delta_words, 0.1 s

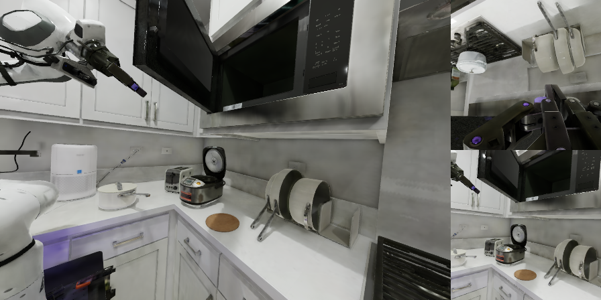R -292 -158 490, 79 60 16, -20 -1 98, 0. Camera 424, 0 3 100, 100 -7 0

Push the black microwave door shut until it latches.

R right 26 up 56 near 45 tipaway 1 cw 4 tipright 6
